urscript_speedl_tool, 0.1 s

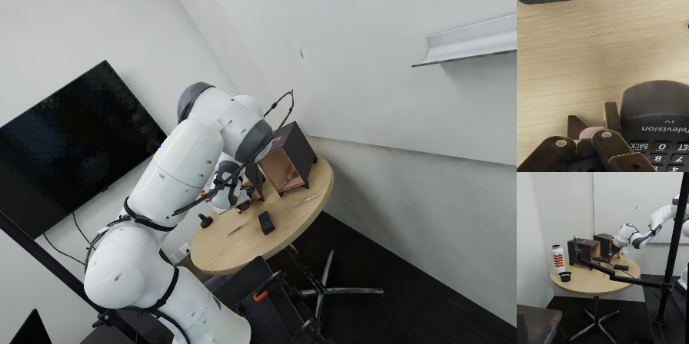R -390 499 1087, -5 88 48, -100 -4 -5, 48. Camera 579, -22 34 92, 84 54 0

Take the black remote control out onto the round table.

speedl(in_tool([0.071, 0.090, -0.060, -0.03, 0.01, -0.03]), a=5)
rq_move(235)
